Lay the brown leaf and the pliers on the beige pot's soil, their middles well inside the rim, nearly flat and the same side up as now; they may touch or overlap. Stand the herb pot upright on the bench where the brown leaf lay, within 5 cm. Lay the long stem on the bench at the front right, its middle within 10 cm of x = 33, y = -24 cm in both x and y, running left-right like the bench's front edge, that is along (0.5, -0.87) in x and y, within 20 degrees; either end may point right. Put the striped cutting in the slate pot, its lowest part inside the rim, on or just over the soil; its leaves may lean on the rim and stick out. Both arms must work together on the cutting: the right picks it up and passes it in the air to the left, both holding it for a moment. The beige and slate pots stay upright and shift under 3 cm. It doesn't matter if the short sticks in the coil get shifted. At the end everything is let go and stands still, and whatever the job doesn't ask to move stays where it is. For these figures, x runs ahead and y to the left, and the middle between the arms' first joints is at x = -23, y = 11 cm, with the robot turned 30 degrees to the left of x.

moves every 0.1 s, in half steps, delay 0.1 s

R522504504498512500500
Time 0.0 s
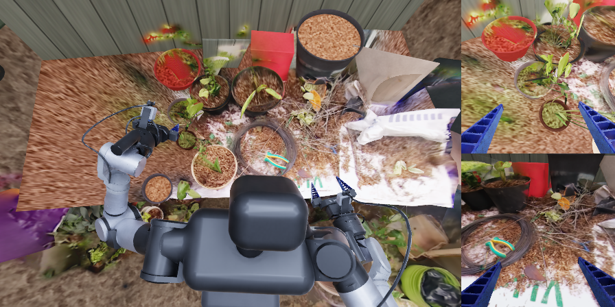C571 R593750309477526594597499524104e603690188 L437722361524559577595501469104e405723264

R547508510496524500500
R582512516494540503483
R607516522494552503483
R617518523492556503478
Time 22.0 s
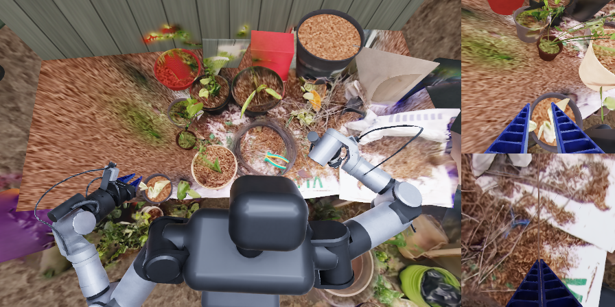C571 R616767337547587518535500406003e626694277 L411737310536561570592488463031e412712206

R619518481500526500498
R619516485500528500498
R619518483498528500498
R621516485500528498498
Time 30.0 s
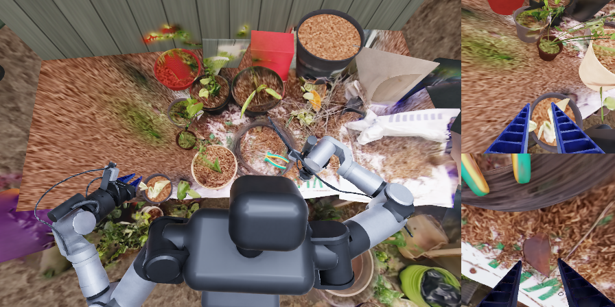C571 R586788323500600500562500578050e623701278 L411737310536561570592488463031e412712206

R498504500
R498504500
R498504500
R498504500
R498504500
R498506500
R500500500
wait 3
R498502500500500500493
R498504502500500502493
hold
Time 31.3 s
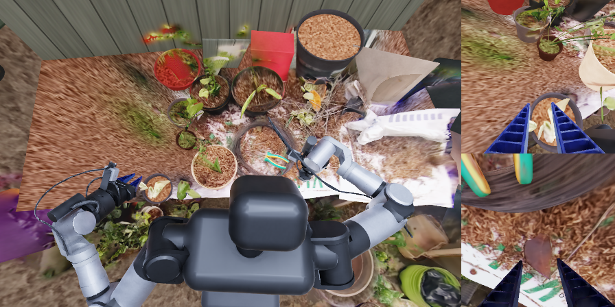C571 R586789323500600500562500579045e623701278 L411737310536561570592488463031e412712206

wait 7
R498502500
R496502500
R496502500500500500491
R496502500500500500491
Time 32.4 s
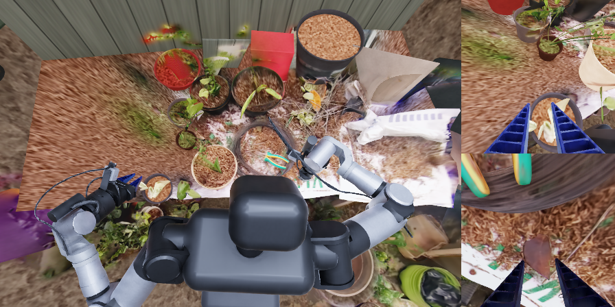C571 R586789323500600500562500578040e623701278 L411737310536561570592488463031e412712206

R498504500500500500495
hold
R500500500
R500496500
R500488500
R500480500
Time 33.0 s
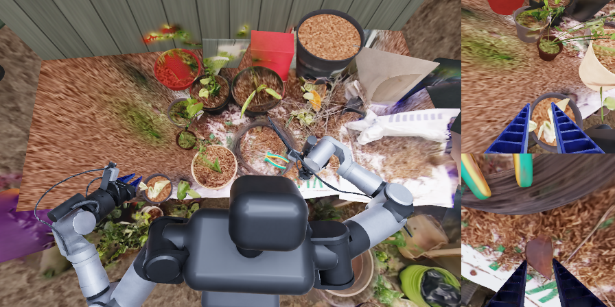C571 R585788323499600500562501579036e623701278 L411737310536561570592488463031e412712206

R502484502
R502494500
R504498498
R504498500
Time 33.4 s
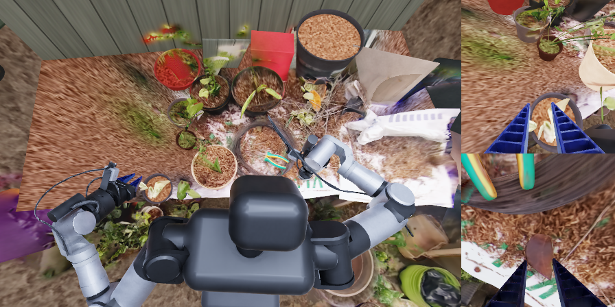C571 R585786323499600500562500579036e623700279 L411737310536561570592488463031e412712206

R504498500
hold
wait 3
R494476499
R486454497
